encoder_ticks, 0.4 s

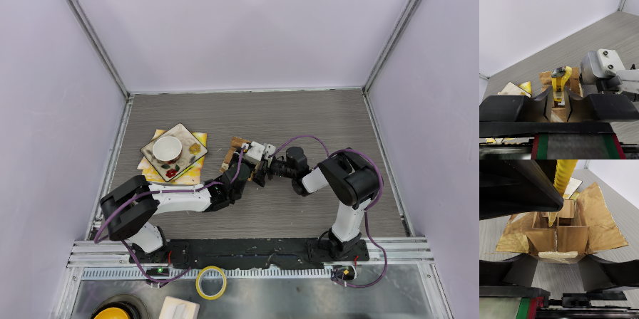R joints 28 105 29 59 -39 -16, 304 -25 57, 35 91 -22, 94 -34 8, 80. L joints -62 90 43 33 -46 7, 300 3 163, 95 -27 -17, -31 -90 -30, 23. Camera -178 -1 944, 50 3 -86, -1 -100 -3
2370,3239,2382,2715,1605,1871,80,1345,3071,2538,2420,1530,2130,23

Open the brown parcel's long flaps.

2370,3239,2382,2717,1603,1872,40,1355,3034,2518,2411,1548,2167,0
